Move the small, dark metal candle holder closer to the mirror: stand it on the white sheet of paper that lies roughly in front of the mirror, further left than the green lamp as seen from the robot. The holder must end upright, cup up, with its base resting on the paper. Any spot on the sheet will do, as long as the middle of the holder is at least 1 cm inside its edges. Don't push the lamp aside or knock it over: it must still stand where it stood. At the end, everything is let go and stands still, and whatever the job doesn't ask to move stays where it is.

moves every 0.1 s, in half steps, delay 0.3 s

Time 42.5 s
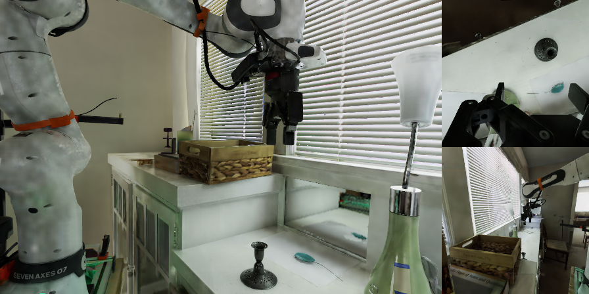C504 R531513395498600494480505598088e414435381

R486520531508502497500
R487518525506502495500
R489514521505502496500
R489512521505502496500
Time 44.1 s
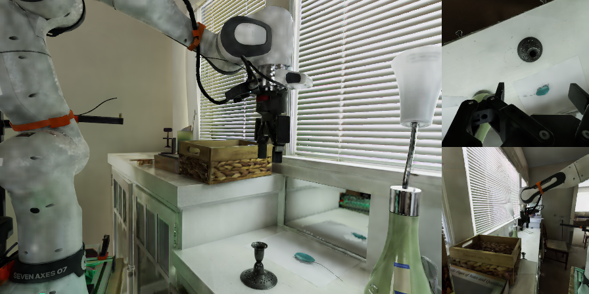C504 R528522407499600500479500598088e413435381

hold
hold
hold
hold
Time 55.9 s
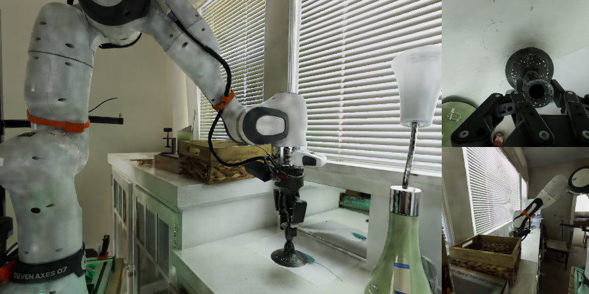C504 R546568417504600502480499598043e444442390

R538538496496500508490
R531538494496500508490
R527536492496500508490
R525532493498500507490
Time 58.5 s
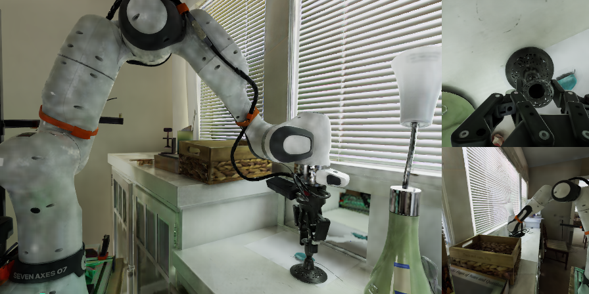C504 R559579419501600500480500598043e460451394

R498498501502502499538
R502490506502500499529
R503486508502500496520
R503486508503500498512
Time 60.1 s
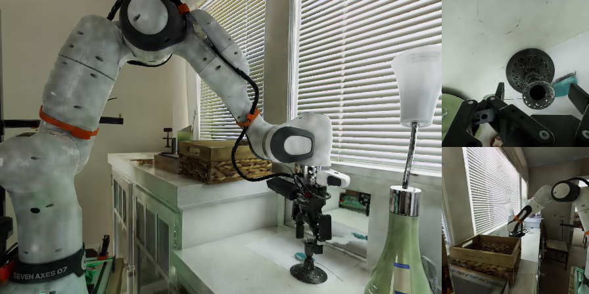C504 R558580419500600500480500598088e460451394

R465386481
R459400476
R464438480
R475472487
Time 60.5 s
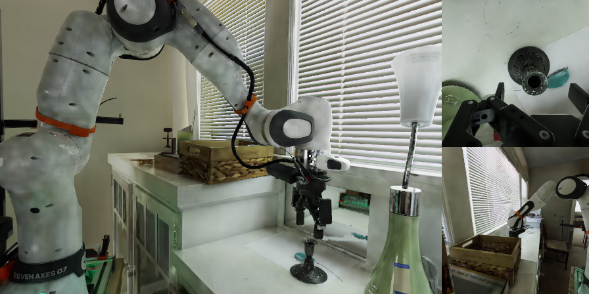C504 R558567418501600501480499598088e454447392

R485496494
R492506496
R496506498
hold
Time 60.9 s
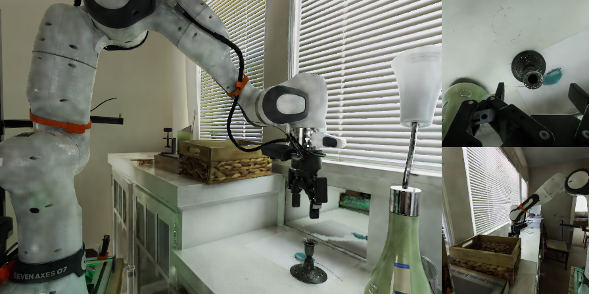C504 R554556415501600501480499598088e446443390

hold
hold
hold
hold
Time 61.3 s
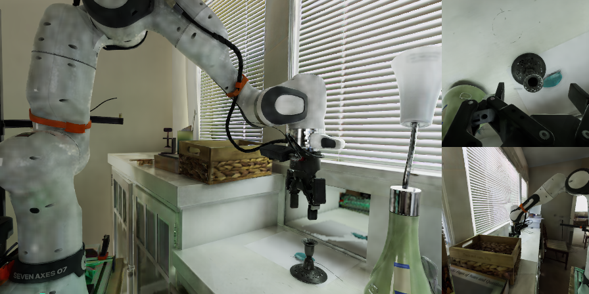C504 R553557415500600501480499598088e446442390

hold
R504500499
R504500499
R504500499
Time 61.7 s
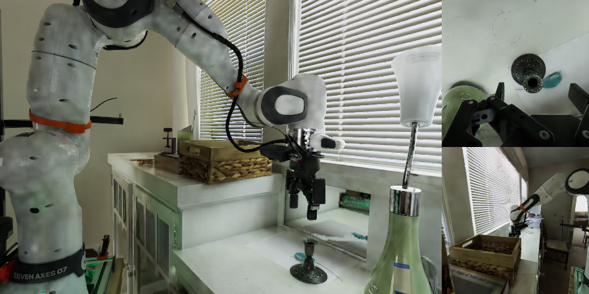C504 R552557415500600501480499598088e446442390

R504500499
R506500501
R504500502
R504500502
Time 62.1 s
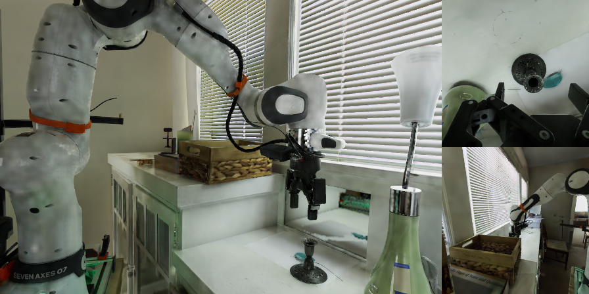C504 R552557415500600501480499598088e446443390

done
